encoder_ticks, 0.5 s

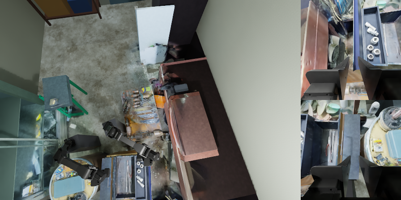R joints -139 118 112 -72 21 57, 373 39 287, 38 -16 -91, -33 -94 2, 20. L joints -142 119 109 -54 21 56, 433 456 282, 54 -5 -84, -35 -92 -17, 21. Camera 292 529 1458, -28 12 -95, 41 91 0
462,3389,3322,1224,2292,2701,20,428,3407,3286,1430,2290,2686,21

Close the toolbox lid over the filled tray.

462,3389,3322,1224,2292,2701,20,368,3293,3052,1619,2225,2652,25
